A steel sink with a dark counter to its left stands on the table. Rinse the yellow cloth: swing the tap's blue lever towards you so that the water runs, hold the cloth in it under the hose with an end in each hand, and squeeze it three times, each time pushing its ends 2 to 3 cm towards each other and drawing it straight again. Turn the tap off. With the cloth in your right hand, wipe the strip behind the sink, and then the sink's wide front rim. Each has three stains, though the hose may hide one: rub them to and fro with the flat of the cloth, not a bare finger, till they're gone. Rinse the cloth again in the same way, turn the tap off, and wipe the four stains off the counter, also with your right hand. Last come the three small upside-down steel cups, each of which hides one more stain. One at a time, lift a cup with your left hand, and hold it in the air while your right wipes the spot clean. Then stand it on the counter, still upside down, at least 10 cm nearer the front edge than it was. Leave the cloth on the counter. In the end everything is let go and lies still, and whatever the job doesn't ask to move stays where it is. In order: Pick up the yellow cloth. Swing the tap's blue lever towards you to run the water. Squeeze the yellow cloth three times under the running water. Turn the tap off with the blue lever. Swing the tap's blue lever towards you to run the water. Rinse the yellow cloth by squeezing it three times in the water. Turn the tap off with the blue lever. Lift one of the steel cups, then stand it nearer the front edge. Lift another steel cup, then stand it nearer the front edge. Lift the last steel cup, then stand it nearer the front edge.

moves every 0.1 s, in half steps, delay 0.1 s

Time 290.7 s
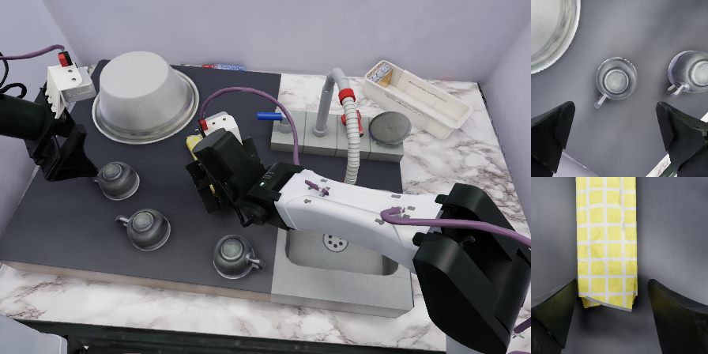C559 R482648338465566566587497549076 L424621337554577534555498416087

R503378486508500508500
R503380484508500508500
R505388486508502508500
R505400486508502508500
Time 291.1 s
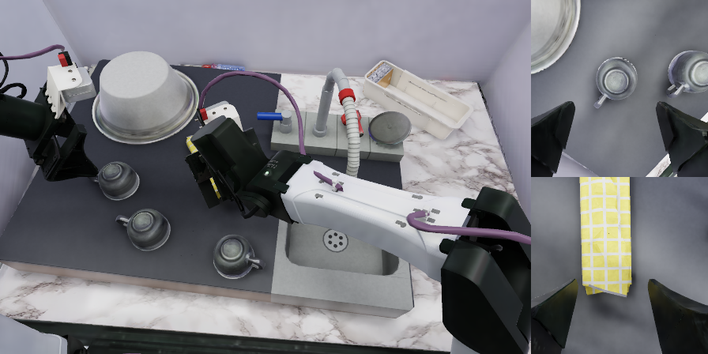C559 R483640337465566566587498548076 L424621337554577534555498416087

R503416486508500506500
R501420486508500506500
R499418488508500506500
R499416488510500507500
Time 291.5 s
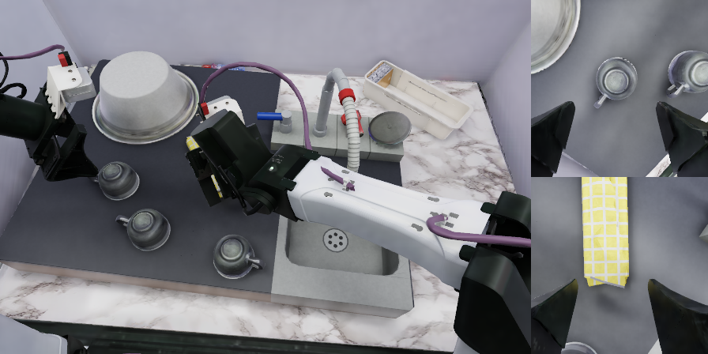C559 R484637336466567566588498548076 L424621337554577534555498416087

R500412490510500507500
R499410488510502509500
R500416490510502507500
R498422492510502507500
